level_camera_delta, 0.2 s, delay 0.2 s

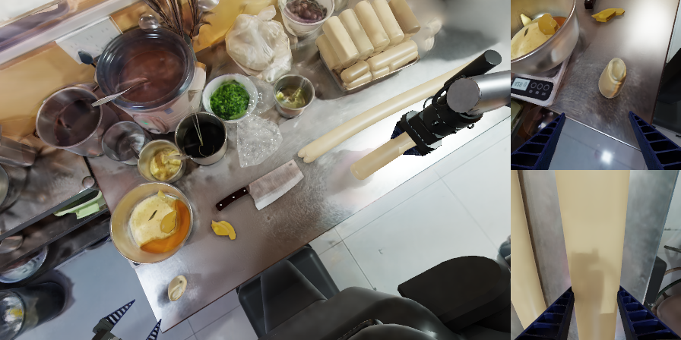R 445 700 249, 0 100 0, 53 0 -85, 52. L -285 692 -216, 34 68 65, 79 16 -59, 84. Camera 772, 0 97 24, 100 0 0

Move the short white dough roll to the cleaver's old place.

R441502467500500500496 L500500500500500500501
